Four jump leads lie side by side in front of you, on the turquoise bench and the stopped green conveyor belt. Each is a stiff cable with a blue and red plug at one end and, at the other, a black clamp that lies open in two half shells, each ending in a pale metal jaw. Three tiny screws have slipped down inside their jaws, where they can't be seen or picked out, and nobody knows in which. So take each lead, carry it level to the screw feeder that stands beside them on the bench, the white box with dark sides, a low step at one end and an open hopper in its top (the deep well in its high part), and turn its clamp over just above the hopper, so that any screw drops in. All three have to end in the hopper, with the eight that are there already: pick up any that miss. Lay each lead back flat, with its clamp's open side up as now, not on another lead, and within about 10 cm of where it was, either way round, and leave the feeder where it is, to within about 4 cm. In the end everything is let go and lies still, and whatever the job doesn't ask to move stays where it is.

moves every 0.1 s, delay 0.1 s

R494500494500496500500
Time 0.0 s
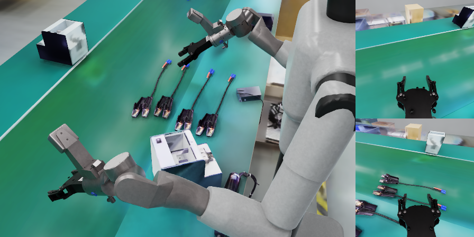C540 R504672545419559503503500600070e624661510 L429672392431557545555501584071e551661356

R488501488500492499500
R482501483501486499500
R479501480502481499500
R480502483502480498500
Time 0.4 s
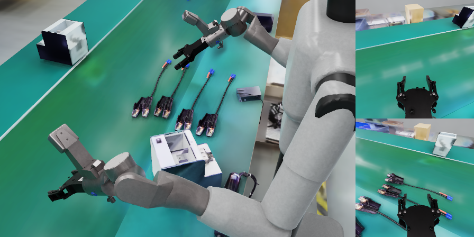C540 R498673538421560488484499599070e620659517 L429672392431557545555501584071e551661356

R482501485502481498500
R483501486502481498500
R484501486501480498500
R484502488501481498500
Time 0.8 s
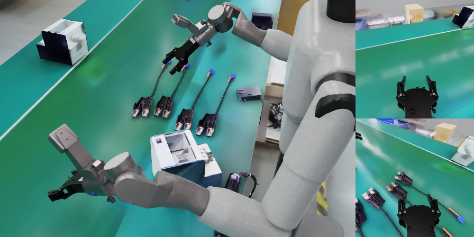C540 R491674531429562466456499590070e612653528 L429672392431557545555501584071e551661356

R484501489502481498500
R484501488502481498500e470476524
R484501489502481498500e467474522
R485503489502481498500
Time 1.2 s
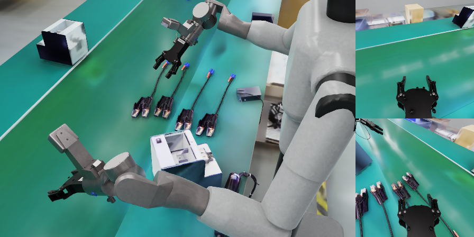C540 R486675525443565449432499574070e600645536 L429672392431557545555501584071e551661356

R482501488501481498500
R480502485501481499500
R480501485501483499500e458471504
R486500490501489499500e472472507
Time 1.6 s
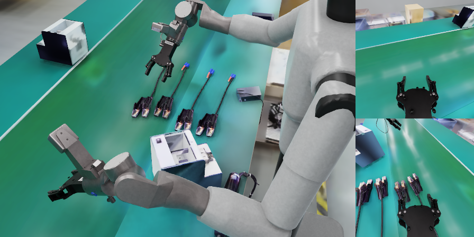C540 R480677518461566436415500552070e585637538 L429672392431557545555501584071e551661356

R490500497502493499500
R491501496501494499500
R491502493501494499500
R493501494501495500500
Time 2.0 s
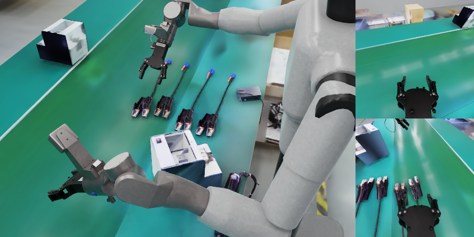C540 R476678516468567433410500544070e576629539 L429672392431557545555501584071e551661356

R494501495501496500500
R495501495501496499500
R495501495500496499500
R494501496501496500500
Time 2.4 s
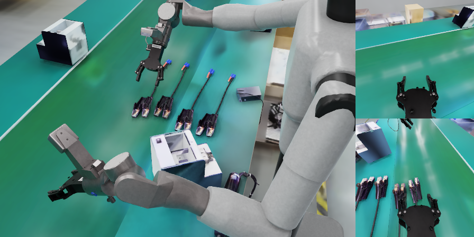C540 R474678514472567432408500539070e570624538 L429672392431557545555501584071e551661356

R496501498501497500500
R498499498
hold
hold
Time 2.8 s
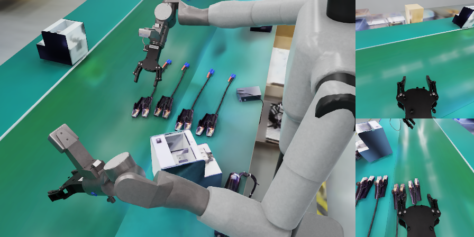C540 R473678513473568432407500536070e567622537 L429672392431557545555501584071e551661356

hold
R500514494500502499500
R499526489
R502523490500501499500
R501520496
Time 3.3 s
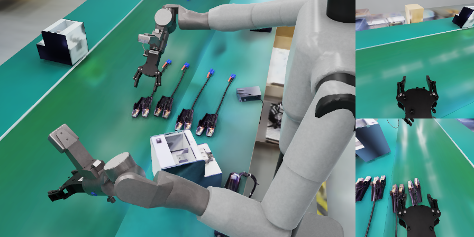C540 R473686510472568432408500538070e567624535 L429672392431557545555501584071e551661356

R501520500
R501520500
R501517499e495498496
R500514499e495497497
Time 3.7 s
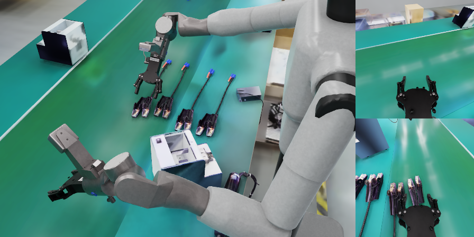C540 R473692510472567432408501539070e566626533 L429672392431557545555501584071e551661356

R501511502
R499508501
R499507500
R500507499
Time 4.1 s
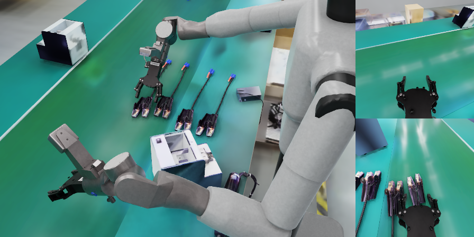C540 R473695510472568432408501539070e564625532 L429672392431557545555501584071e551661356

R500508499
R500507500
R500504500500500500460
R501502500500500500460
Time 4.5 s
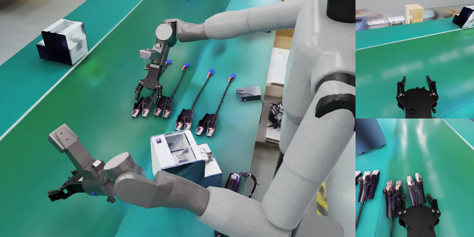C540 R473697510472568432408500539059e563626530 L429672392431557545555501584071e551661356

R501501500500500500460
R501501500500500499460
R501501501500501499460
R500501501500501500460
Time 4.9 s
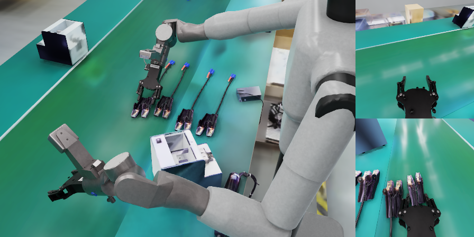C540 R473697510472568432408501539051e563626530 L429672392431557545555501584071e551661356

hold
hold
hold
hold
R502480494
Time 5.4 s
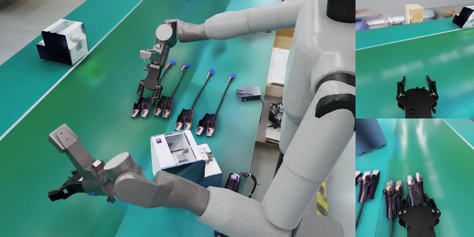C540 R473697510472568432408501539051e565625532 L429672392431557545555501584071e551661356

R503459487500499500490
R508448471500491501490
R512451460500486502490
R513463461499485502490
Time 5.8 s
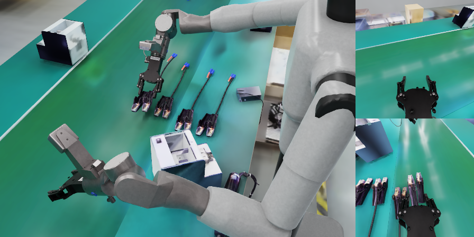C540 R476681500478568430405501531050e569622538 L429672392431557545555501584071e551661356

R514475467500486501490
R513480468500487500490e493485502
R509484475500490501490e493484502
R508485478501490501490
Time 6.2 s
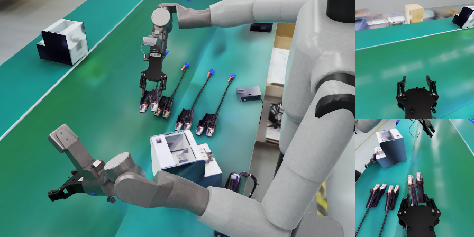C540 R482673488491568428401501514050e568618539 L429672392431557545555501584071e551661356

R511482473500488501490
R513478466499486501490
R509484475500490501490e491483498
R512479471501488500490
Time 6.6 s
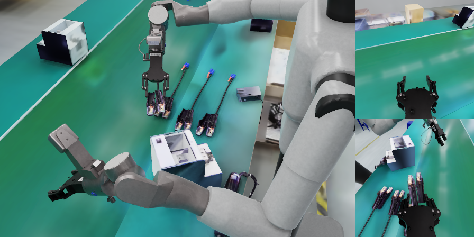C540 R486668479500568426400501501050e565613538 L429672392431557545555501584071e551661356

R518469460501484500490
R519460452500486501490
R518459455501491501490
R513470469500495501490
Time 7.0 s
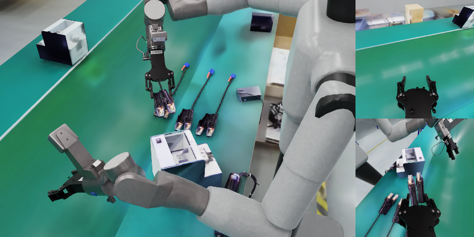C540 R492655463512568428401502486050e561604537 L429672392431557545555501584071e551661356

R508480481499497502490e498480500
R503491492e499484501
R502496500
R501498500
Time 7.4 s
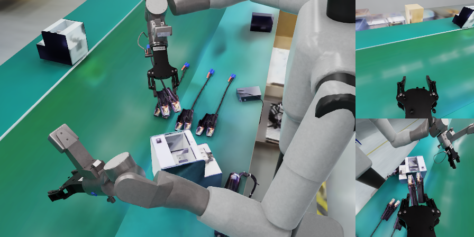C540 R494651459512568428401501484050e560599537 L429672392431557545555501584071e551661356

R501498499
R502498499
R502498499
R501498499
hold
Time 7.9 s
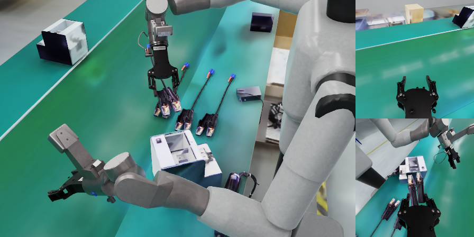C540 R494650458512568428401501484050e560599538 L429672392431557545555501584071e551661356

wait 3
R502500491500499504490
R503499482499499508490
R505498472498499513490
R505498467497500517490
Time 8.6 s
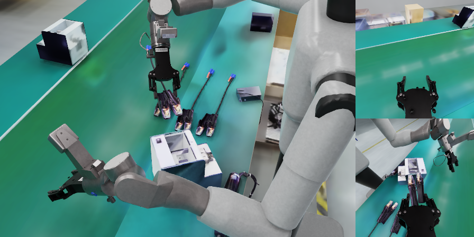C540 R494650452505568427402489484050e562599539 L429672392431557545555501584071e551661356

R506498476498499512490
R506498479498499512490
R503498475497500517490
R508498474496499519490
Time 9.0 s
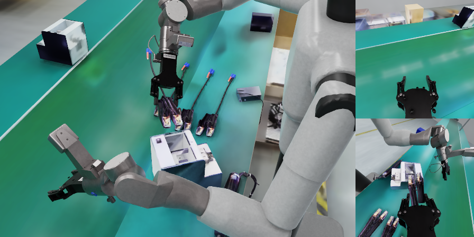C540 R496649441490565425407467484050e565601542 L429672392431557545555501584071e551661356

R507498478496499520490
R505497486498499519490
R506498491500499518490
R504497497502499519490
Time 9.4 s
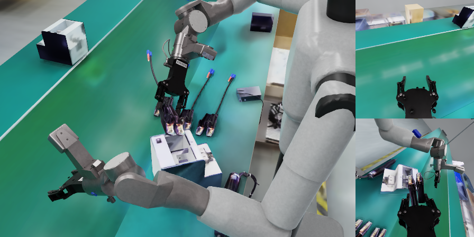C540 R497648435473557423421441484050e570603545 L429672392431557545555501584071e551661356

R505496499504498519490
R503494499505498519490
R503494499505498519490
R503493499506497519490
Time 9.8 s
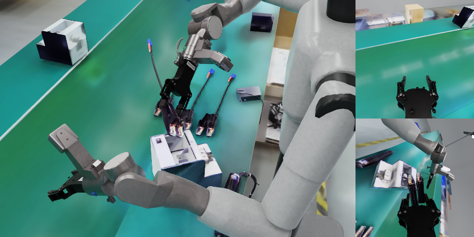C540 R498646434459553426441423477050e573603547 L429672392431557545555501584071e551661356

R503494499507497518490
R502492498507496518490e505503502
R502493497507496518490e504504502
R502493497506495517490
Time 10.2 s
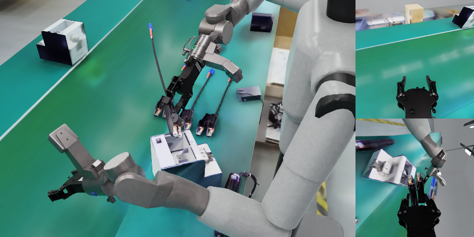C540 R498643433449549429465413465050e575602548 L429672392431557545555501584071e551661356

R504494497507494517490
R502494498507494517490
R502494497507493517490
R502495497506492517490
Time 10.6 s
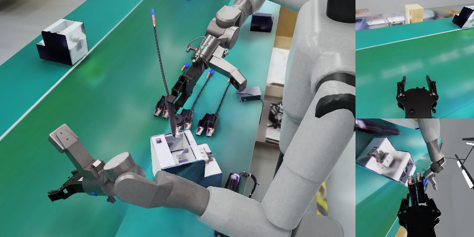C540 R499641432445543428491412454050e576602549 L429672392431557545555501584071e551661356

R502495497506492517490
R502497499505491517490
R502497498504490517490e505506502
R500500501503491516490e506508502
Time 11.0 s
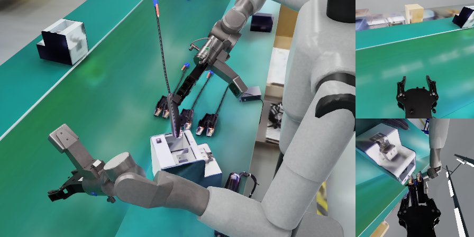C540 R500639431446535424521417448049e577602549 L429672392431557545555501584071e551661356

R500499500501490515490
R500501502500490515490
R500503503499490516490
R500505503498489515490
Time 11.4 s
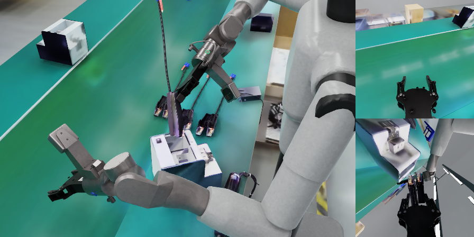C540 R501638430452522415548426453049e578604550 L429672392431557545555501584071e551661356

R499504503497489515490
R498504503497489515490
R499504502497489515490
R498504502497489515490
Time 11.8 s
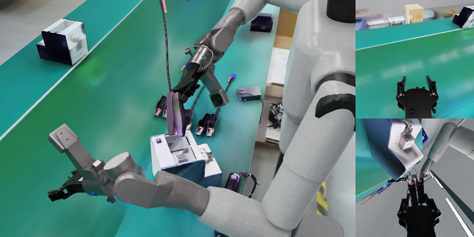C540 R501639431464508407571438467049e577607548 L429672392431557545555501584071e551661356

R499504501497489515490
R499504501497489516490
R499504501497489516490
R498504500497488515490
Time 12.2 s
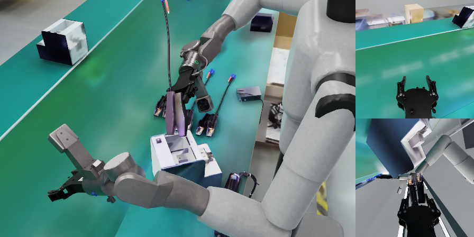C540 R502639432479497402588455483049e571610544 L429672392431557545555501584071e551661356

R498503500498488515490
R497501500497489516490e484514483
R498500500497489516490e484515481
R497501500498494509490
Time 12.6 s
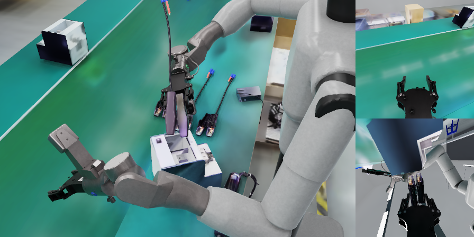C540 R502640432498491400597476501049e566614539 L429672392431557545555501584071e551661356

R497500499499499503490
hold
hold
hold
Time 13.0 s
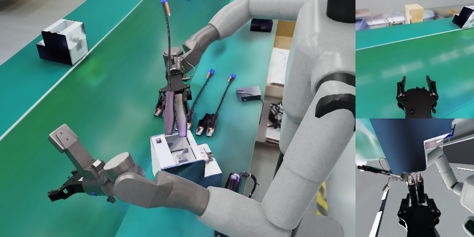C540 R501640432499490400598478502049e565616537 L429672392431557545555501584071e551661356

R501500500499504494490
R500500500497508488490
R502501502496509484490
R502503502497509483490
R501503504497509483490
